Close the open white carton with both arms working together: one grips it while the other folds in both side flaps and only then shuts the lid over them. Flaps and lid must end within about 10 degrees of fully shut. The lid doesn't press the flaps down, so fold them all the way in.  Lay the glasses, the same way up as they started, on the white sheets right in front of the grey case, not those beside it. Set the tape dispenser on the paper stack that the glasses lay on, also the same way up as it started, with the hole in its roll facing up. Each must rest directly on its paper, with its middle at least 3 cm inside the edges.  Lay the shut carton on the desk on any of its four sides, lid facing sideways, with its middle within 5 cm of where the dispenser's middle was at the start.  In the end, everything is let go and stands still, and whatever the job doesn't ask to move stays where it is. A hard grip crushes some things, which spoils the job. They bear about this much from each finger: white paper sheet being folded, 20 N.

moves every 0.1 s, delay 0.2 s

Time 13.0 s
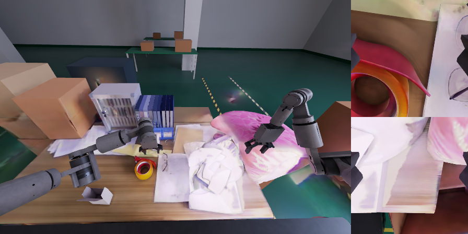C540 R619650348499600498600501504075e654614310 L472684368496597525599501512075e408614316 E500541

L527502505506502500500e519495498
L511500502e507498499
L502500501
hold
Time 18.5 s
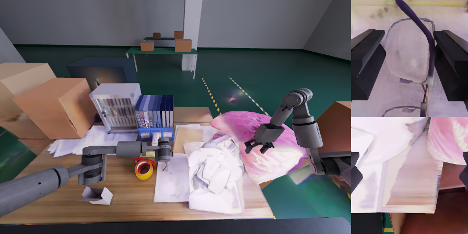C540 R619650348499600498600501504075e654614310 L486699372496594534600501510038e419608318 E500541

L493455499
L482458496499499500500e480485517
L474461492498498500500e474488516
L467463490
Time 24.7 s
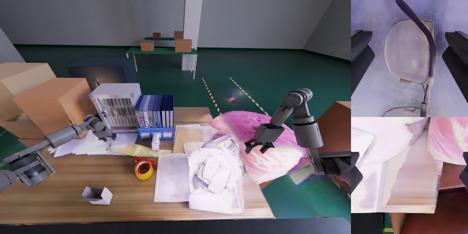C540 R619650348499600498600501505075e654614310 L368702410491594533596500527055e354609309 E500541

hold
L501484499
L502469498
L511464491499502501519
L521465483498504502519
L527465479497504502514
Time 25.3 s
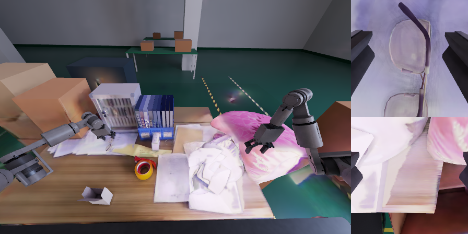C540 R619650348499600498600501505075e654614310 L370692408490594533597501526060e351607310 E500541

L528464477496505502500
L529463477497505503500
L529464477497505503500
L517479487498503501500
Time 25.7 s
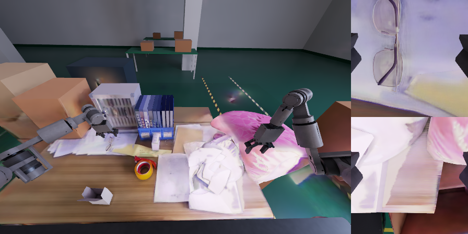C540 R619650348499600498600501505075e654614310 L382677399489595529598505520073e351605311 E500541

L505494498
hold
hold
hold
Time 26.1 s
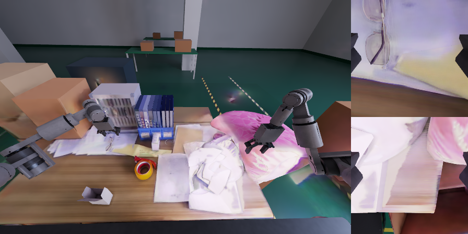C540 R619650348499600498600501505075e654614310 L388671396490596528598506516073e354605313 E500541

L508505494500501501500e505505499
L531516478500502503500e520519495
L559526457500504505500e539536489
L582527439501504504500e555547480
L593519428504503501500e563550470
L593506425505500496500e565546462
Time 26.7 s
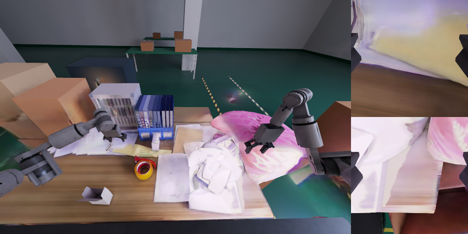C540 R619650348499600498600501505075e654614310 L409680380485595529598511514073e367616308 E500541

L582495429505497493500e560538459
L563488442505496492500e549526463
L537490463503497494500e530515475
L513496485e512505490
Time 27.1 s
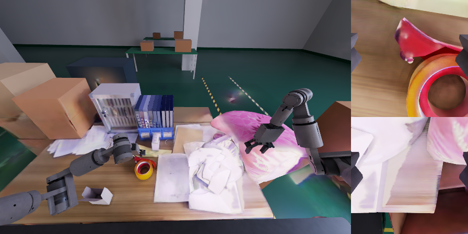C540 R619650348499600498600501505075e654614310 L444679353492593536598502518073e389631297 E500541

L502499497
hold
hold
hold
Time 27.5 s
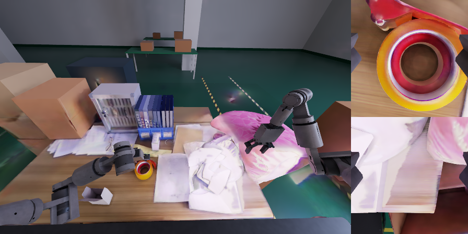C540 R619650348499600498600501505075e654614310 L448677349493593537598500518073e394634292 E500541

L496507497496500500500e498500501
L488519490488500499500e491499502
L483526485482500498500e486499502
L487519487485500497500e489499502
L495507494494500498500e494500500
hold
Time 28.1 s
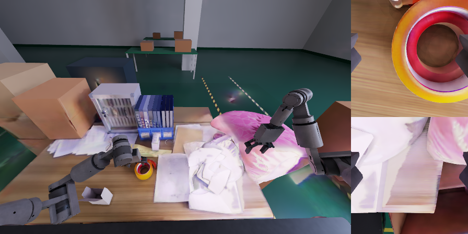C540 R619650348499600498600501505075e654614310 L442686344495598518598501519073e391633292 E500541

hold
hold
hold
L501506500500500500488
L501512500500500500488
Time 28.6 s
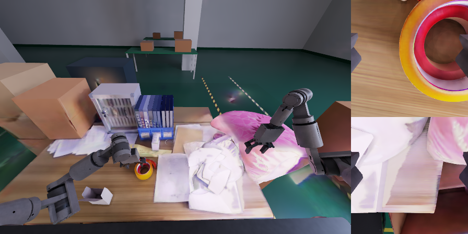C540 R619650348499600498600501505075e654614310 L442686344496598517598501519073e390633292 E500541

L501514500500500500491
L501514499
L501514499
L501513499
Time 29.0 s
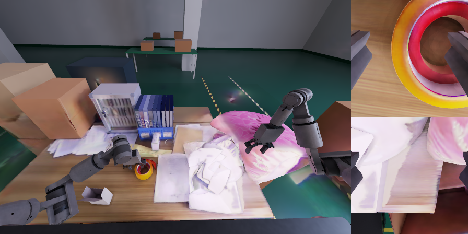C540 R619650348499600498600501505075e654614310 L443691344497598517598499519059e389634291 E500541

L501513500
L501514500
L501514499
L501508499500500500460
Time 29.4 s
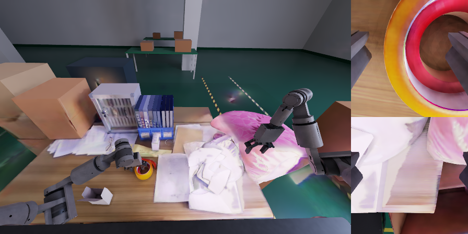C540 R619650348499600498600501505075e654614310 L444697344497598517598499519060e389635289 E500541

L500502500500500500460
L500500500500500500460
L500500500500500500470
L500500500500500500474
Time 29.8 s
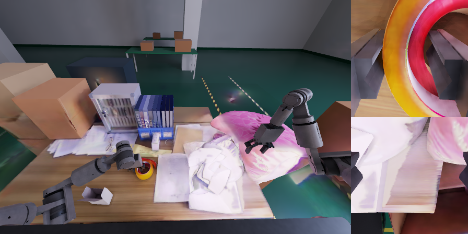C540 R619650348499600498600501505075e654614310 L444698344497598517598500518027e388635288 E500541

L500500500500500500474
L500500500500500500474
L500488500
L500476500
L500467500
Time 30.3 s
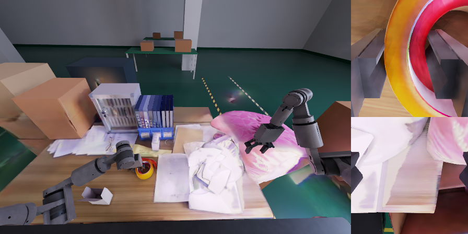C540 R619650348499600498600501505075e654614310 L443698343496599516598501518027e389635289 E500541

L501464501499501499490
L501461501499502498490
L501459501499502498490
L501476501
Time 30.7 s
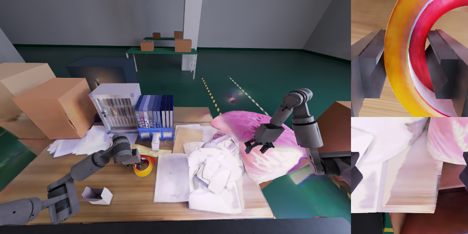C540 R619650348499600498600501505075e654614310 L443683343498599516598500518027e391633293 E500541

L501493501
hold
hold
hold
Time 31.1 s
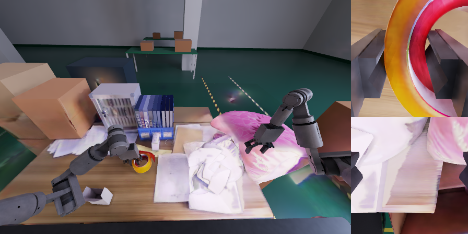C540 R619650348499600498600501505075e654614310 L443677344498599515599499517027e394631298 E500541

L509502500e503499502
L532509497500501499490e513494508
L558517493499503499490e525489515
L573523490499503500490e536483520
L575526488e541478521
L567528489501499501490e541476519
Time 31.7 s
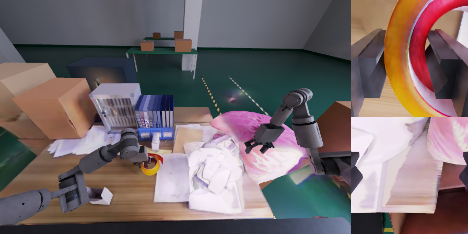C540 R619650348499600498600501505075e654614310 L464683341500599514599498515027e402627302 E500541

L552526493502498502490e538477516
L536520498503497502490e531480511
L521512501503498501490e519487506
L508504501e508495503
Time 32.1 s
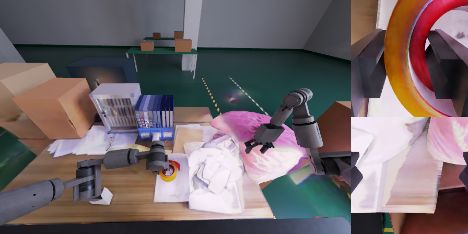C540 R619650348499600498600501505075e654614310 L487695338497599516598500518027e415619309 E500541

hold
hold
hold
hold
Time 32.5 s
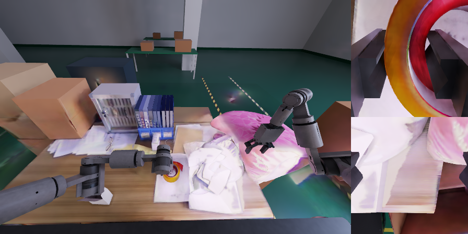C540 R619650348499600498600501505075e654614310 L489696339497598518598500518027e419616310 E500541

L500501501
hold
L500501500
L500502500
L500503500e500493508
Le499491509
L499501502
L500502501
hold
L500502500
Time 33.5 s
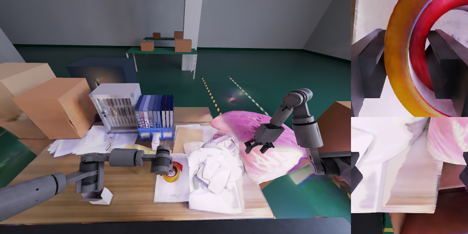C540 R619650348499600498600501505075e654614310 L489697339496598518598500519027e418615312 E500541

L500502500e501494506
L500502501e500493507
L500502501
L500500500
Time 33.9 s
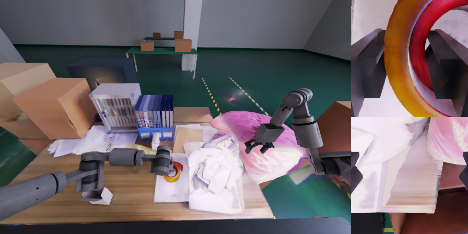C540 R619650348499600498600501505075e654614310 L489698339497598518598500518027e418614313 E500541

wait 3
L500501500500500500525
L500500500500500500525
L500500500500500500524
L500500500500500500507
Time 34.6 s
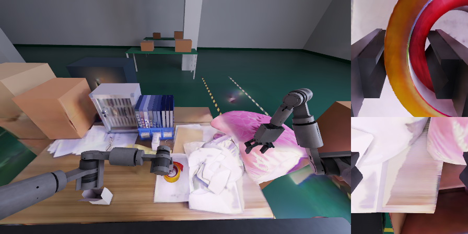C540 R619650348499600498600501505075e654614310 L489698339497598518598500518044e418613314 E500541

hold
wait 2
L500487500
L500474501
L501469501500500500524
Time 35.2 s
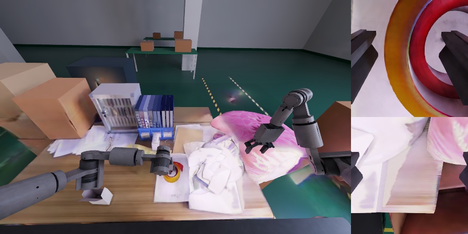C540 R619650348499600498600501505075e654614310 L489696339496598518598500518050e418612315 E500541

L500469501500500500524
L500482501500500500517
L500495501e500494505
Le499495504
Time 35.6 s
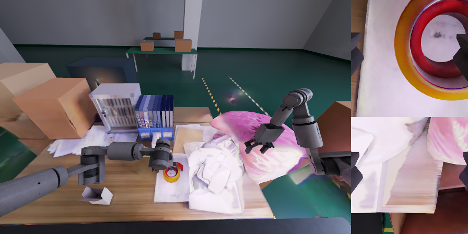C540 R619650348499600498600501505075e654614310 L490685339497598518598499518073e418609317 E500541

hold
hold
hold
L496499500499500501500e498500501
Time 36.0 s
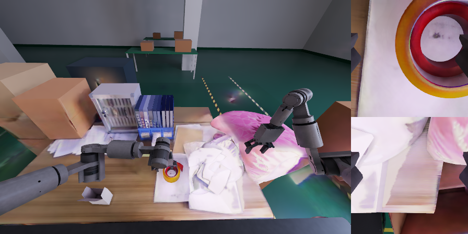C540 R619650348499600498600501505075e654614310 L489685339497598518598500519073e417608318 E500541

L484494500495500502500e493501502
L469488499490500503500e485503503
L455482497486500504500e479504504
L447476493482501504500e475505503
L442472489479503502500e472506503
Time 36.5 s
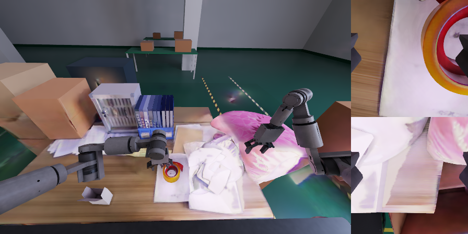C540 R619650348499600498600501505075e654614310 L477680338492600505598507518073e412609319 E500541

L442469486478505499500e470507501
L443467486479506496500e471507500
L448468486482507494500e473506499
L455472487485507494500e477505499
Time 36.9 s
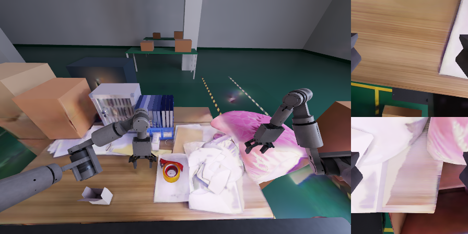C540 R619650348499600498600501505075e654614310 L453667332493596474599509507073e401611320 E500541

L466478490489506494500e483503499
L480487495493503496500e490502499
L492495498497501499500e496501500
hold
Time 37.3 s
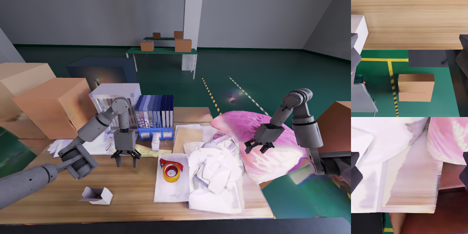C540 R619650348499600498600501505075e654614310 L438658328498591459600501498073e394613319 E500541

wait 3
B500504500
B500509500
B500514500
B500518500
B500520500
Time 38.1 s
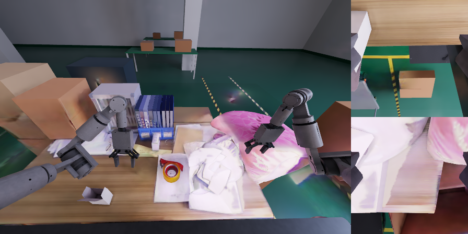C540 R618650348499600498600501505075e653614310 L437658327498591458600501498073e392613319 E500541

B500520500
B500521500
B500521500
B500521500
